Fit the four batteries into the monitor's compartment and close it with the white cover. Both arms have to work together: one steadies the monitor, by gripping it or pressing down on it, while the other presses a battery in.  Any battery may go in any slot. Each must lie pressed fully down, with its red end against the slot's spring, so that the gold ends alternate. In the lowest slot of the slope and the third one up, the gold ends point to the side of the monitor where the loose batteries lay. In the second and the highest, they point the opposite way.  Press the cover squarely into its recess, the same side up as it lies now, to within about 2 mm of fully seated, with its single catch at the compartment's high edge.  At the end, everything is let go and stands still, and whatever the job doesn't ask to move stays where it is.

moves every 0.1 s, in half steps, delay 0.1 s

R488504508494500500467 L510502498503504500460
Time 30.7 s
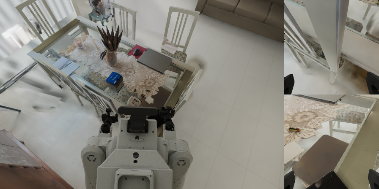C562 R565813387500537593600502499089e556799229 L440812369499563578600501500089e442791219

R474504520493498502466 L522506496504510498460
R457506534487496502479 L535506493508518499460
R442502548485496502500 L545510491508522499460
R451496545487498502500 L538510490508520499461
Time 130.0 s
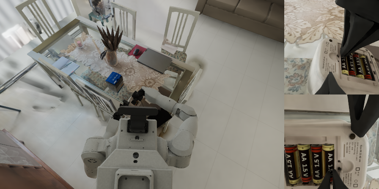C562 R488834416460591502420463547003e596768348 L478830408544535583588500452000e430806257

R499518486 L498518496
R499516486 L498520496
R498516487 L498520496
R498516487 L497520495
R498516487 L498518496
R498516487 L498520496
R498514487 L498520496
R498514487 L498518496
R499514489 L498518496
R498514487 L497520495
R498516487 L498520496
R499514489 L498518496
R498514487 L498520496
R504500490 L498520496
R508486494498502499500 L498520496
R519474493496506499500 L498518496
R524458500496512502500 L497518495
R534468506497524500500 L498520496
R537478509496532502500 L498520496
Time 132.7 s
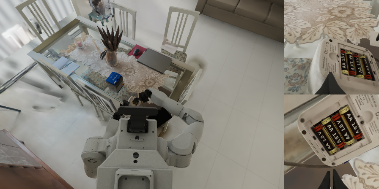C562 R506831412465593508459477588003e608771337 L478830408544535583588500452000e430806257

R537490509493536502500e515514471 L498518496
R539494504494538500500 L498518496
R538494502493538502500 L498520496
R538494502493536502500 L498520496
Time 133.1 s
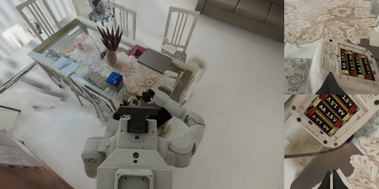C562 R513830413467594512484482597003e610773332 L478830408544535583588500452000e430806257

R540492506495536503500 L498518496
R540490509496536507500 L498518496
R540492506496536507500 L498520496
R543498500495538506500 L497520495
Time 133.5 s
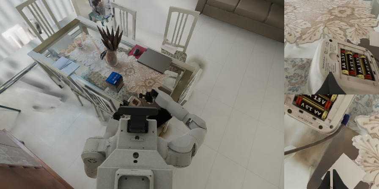C562 R520829414467593516506485599003e613776327 L478830408544535583588500452000e430806257

R538498499495536506500 L498518496
R537494500496536507500 L498520496
R536494502496536507500e491534452 L498518496
R537498497493538508500e395612398 L498520496
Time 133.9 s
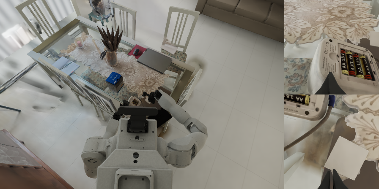C562 R527829414468592521532490594003e613781319 L478830408544535583588500452000e430806257

R515500498496522505500 L498520496
R505506488492528509500e348616407 L498520496
R516506485489538512500e320614399 L498520496
R533508486489546512500e302604402 L498518496
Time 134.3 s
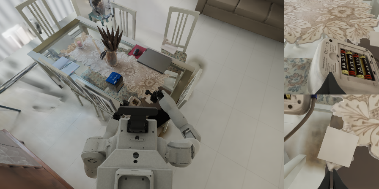C562 R531828414469592524545492589003e599794308 L478830408544535583588500452000e430806257

R549506492489554512500e287588407 L498520496
R545508491491546511500e311568425 L498520496
R538518493489544509500e327552440 L498520496
R534524495489540509500e345538453 L497520495
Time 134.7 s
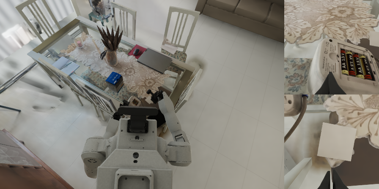C562 R535828415470592527558495582003e582803300 L478830408544535583588500452000e430806257

R525528495491534508500e366526465 L498518496
R508526499493522508500e388516479 L498520496
R495520503498510506500e410508491 L498520496
R484510510 L498518496
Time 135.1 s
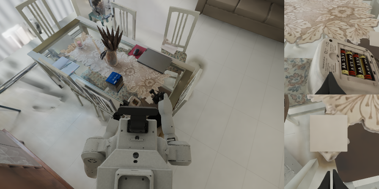C562 R539833415471592527571501571003e562807295 L478830408544535583588500452000e430806257

R489500512 L498520496
R501496514e462498507 L497520495
R505496512e455498506 L498520496
R498494511 L498520496
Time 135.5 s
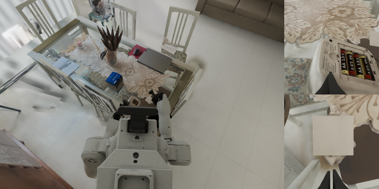C562 R538835415471592527570501571003e555807294 L478830408544535583588500452000e430806257

R492492506 L497520497
R502492507 L498520496
R508492507 L498518496
R509492508 L498518496
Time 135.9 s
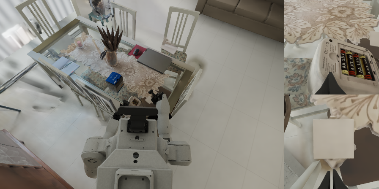C562 R536834415470592527570502571003e551807295 L478830408544535583588500452000e430806257

R506494505 L498520496
R503494505 L497520495
R503496503 L497520495
L498520496
L498518496
L498518496
L498520496
L498520496
R494500500501494498500 L498520496
R490498499503490497500 L497520495
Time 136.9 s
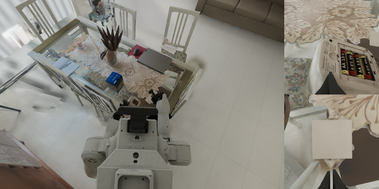C562 R537834416470592527570501572003e552807295 L478830408544535583588500452000e430806257

R483496498504480495500 L498518496
R470496495505470494500 L498518496
R466494494505466494500e513498509 L497520497
R470494495505466494500e518498510 L498520496
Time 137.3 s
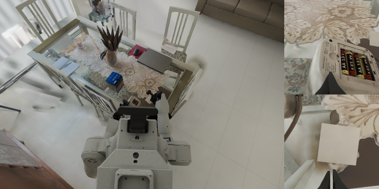C562 R532833415469592525558497582003e554807296 L478830408544535583588500452000e430806257

R470494495505466494500 L498518496
R468494494505464491500 L498518496
R471496493505464491500 L498520496
R470496495505464494500e547494519 L495520496
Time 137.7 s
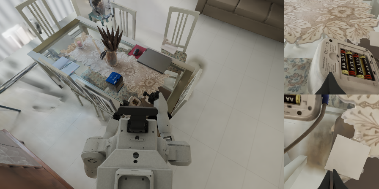C562 R526832414468592521535491593003e558806298 L478830408544535583588500452000e430806257

R471496496505466494500e551492523 L498518496
R479496497506466490500 L498518496
R479494500508466491500 L498520496
R471492496505464494500 L497520495
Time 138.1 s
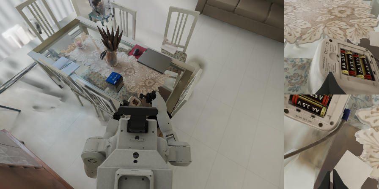C562 R519831413468593517507485599003e566805302 L478830408544535583588500452000e430806257

R466494494505464494500e542486531 L498518496
R469496497507464495500e546484532 L498520496
R480494501510466495500 L497520495
R482492506511468496500 L498520496
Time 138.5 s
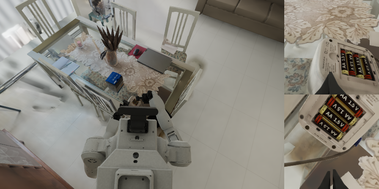C562 R511830411467594512481481596003e571803307 L478830408544535583588500452000e430806257

R470494498510466501500 L498518496
R463496491507464501500e532484528 L498520496
R466496494508464499500e535480533 L498520496
R477492502510464498500 L497520495
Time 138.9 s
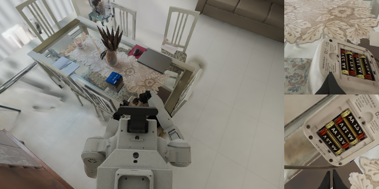C562 R502829408463593507456476586003e575801311 L478830408544535583588500452000e430806257

R482490508511468499500 L498518496
R470494501510466501500 L498518496
R461496493509464502500e519482533 L498520496
R466496494507466501500e522478535 L498520496
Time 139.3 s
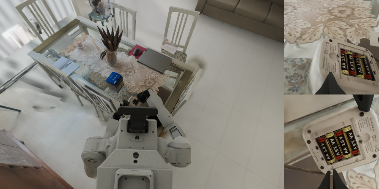C562 R497828408461592505437469571003e578798317 L478830408544535583588500452000e430806257

R474492499510466498500 L498518496
R482490508511470499500 L498518496
R483494504507480501500 L498520496
R480502499502486501500e507488519 L498520496
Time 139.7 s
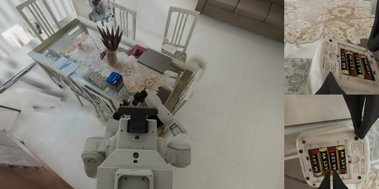C562 R493826408461592503425466556003e580795321 L478830408544535583588500452000e430806257

R482506500502490501500e507488519 L498518496
R484510500503490500500 L498518496
R488502505503492500500 L498520496
R492500503503494500500 L498520496
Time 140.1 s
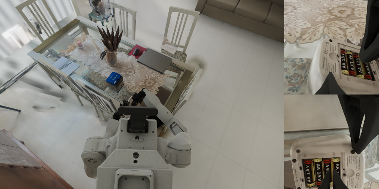C562 R489827407460591501421464549003e580794324 L478830408544535583588500452000e430806257

R492506503 L498520496
R490512502500496500500 L498518496
R492512501e502492513 L497518495
R493506502e505492510 L498520496
